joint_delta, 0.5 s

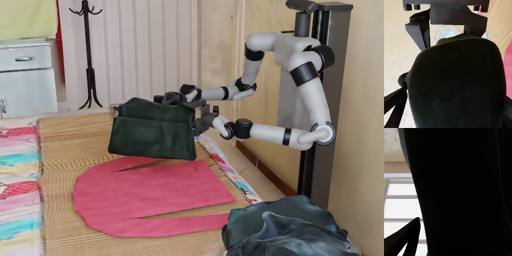R joints 4 32 -8 -116 120 25 7, 530 -87 281, 75 66 0, 0 0 -100, 57. L joints 8 35 -22 -127 -67 -15 -6, 466 -15 277, 68 -74 1, 0 -2 -100, 87. Camera 1014 1651 910, -30 -88 -36, -95 33 0

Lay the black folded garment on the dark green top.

R497502499503502510496459 L489488493515492500501446
